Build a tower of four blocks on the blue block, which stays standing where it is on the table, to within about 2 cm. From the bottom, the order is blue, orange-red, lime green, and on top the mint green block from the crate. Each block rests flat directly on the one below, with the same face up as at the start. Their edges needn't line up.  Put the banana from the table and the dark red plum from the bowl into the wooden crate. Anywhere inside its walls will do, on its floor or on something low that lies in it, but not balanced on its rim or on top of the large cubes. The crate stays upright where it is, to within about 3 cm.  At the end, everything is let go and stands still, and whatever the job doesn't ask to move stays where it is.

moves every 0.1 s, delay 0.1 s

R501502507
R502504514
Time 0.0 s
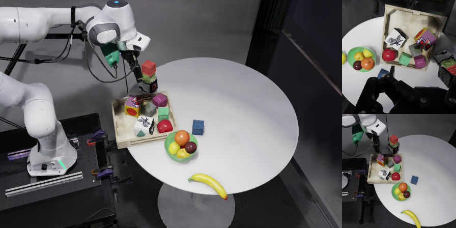C549 R463723497510600501463502593084e348645446

R504508528500496501500
R507511540500494501500
R510515557500490502500
R513517568500486503500
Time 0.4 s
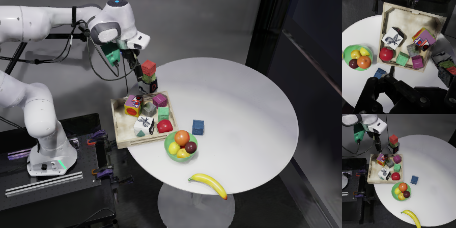C549 R463726502510600500458504591084e351644447

R516521580500482505500
R519524587500478506500
R521527591500475506500
R522529592500474506500
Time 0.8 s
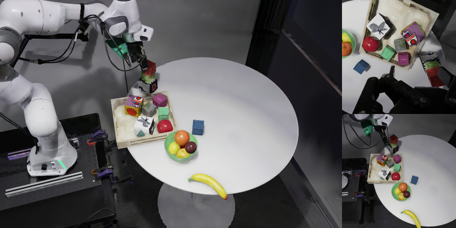C549 R464733523507600500442504582084e364642454

R522529585499476506500
R521527576499479504500
R520524562499483503500
R518521550499487501500
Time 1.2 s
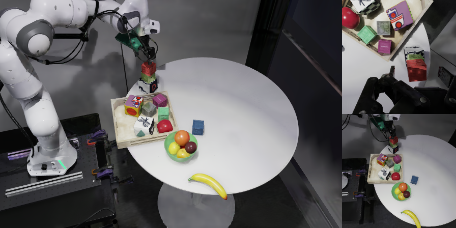C549 R468742546500600501425500566084e383643464

R515516535499491500500
R513512524499494499500
R510505514499496498500
R509500509500498498500
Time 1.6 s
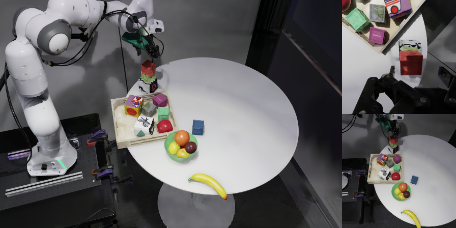C549 R470749555498600500420498560084e393646471

R508496506
R507495505
R507496505
R506496505
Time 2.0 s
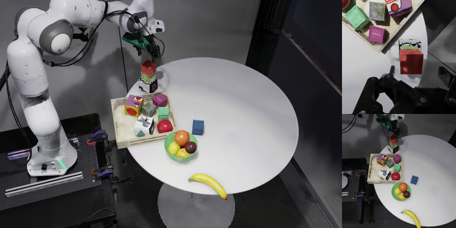C549 R470749556498600500420498560084e394647471

R506497504
R504499503
R502501502
R501502502
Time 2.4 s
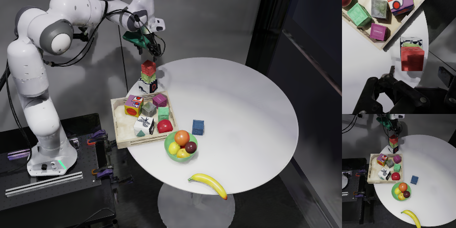C549 R472748557500600500419499559084e394647471

hold
hold
hold
hold
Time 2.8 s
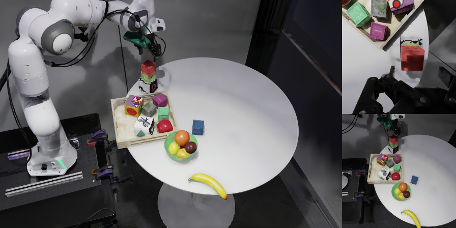C549 R472748557500600500419499559084e395647472

hold
R500505497500498500500
R500511495500496500500
R500520495500496500500
R500528495
R499533494
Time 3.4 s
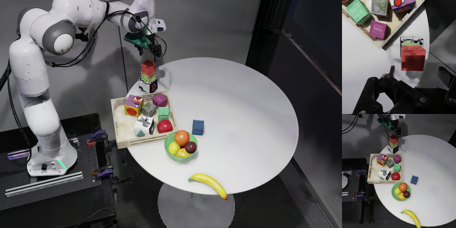C549 R473751558500600501418499557084e396647473

R498535493
R498530493
R497524493
R498514493
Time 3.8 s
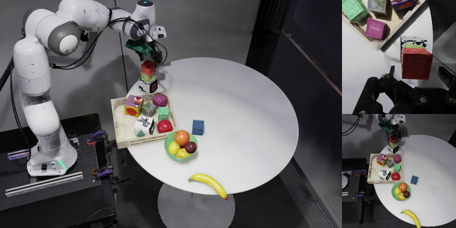C549 R473760558499600500417499556084e399649474

R498507493
R498502493
R498501493
R498501493
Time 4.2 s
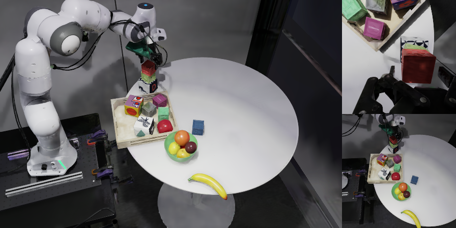C549 R473762558499600501417499555084e400650475

R498501493
R498500493
R497498495
R497496496
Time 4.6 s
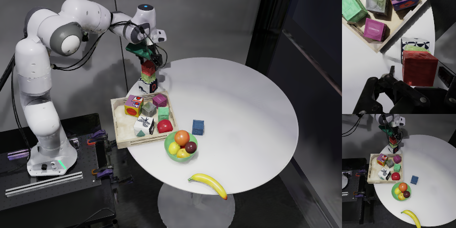C549 R473764557499600500417499556084e400650475

R498495497
R498496498
R499498499
hold
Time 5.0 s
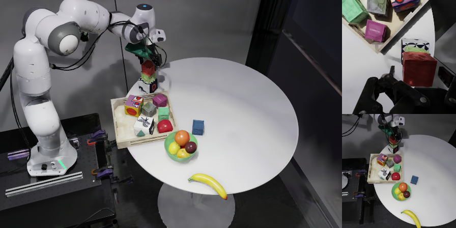C549 R472762556500600500417500556084e399649474

hold
hold
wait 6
R500501502500501500460
R500501502500501500460
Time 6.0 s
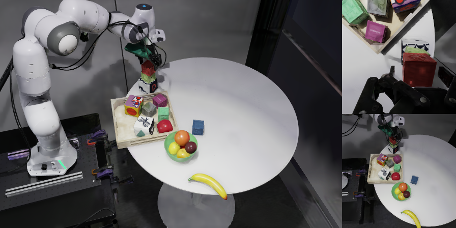C549 R472762556500600500417500556084e399649474

R500501502500501500460
R500501501500500500460
R501501501500500500460
R501501501500500500460
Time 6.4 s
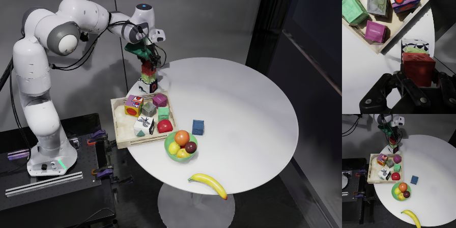C549 R472762556500600500417500556048e399649474

R501501501500500500460
R501501501500500500460
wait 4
R501494501
R501488501
R506480495
R510473488
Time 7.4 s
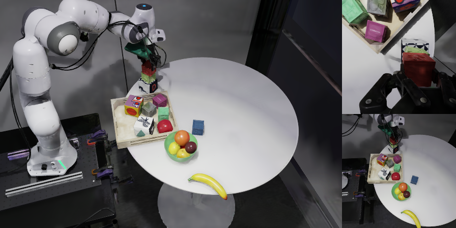C549 R472762556500600501417500556048e399649474

R521475472
R528478458
R538486444
R542492436
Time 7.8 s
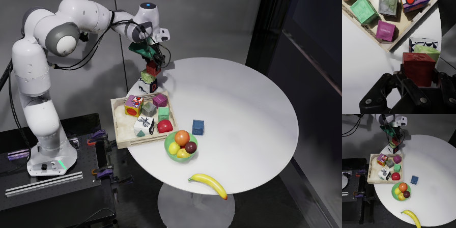C549 R480758550502600500418501557048e399648472

R544498433500498503490
R543502434500498503490
R542508437501498503490
R542512440501498503490
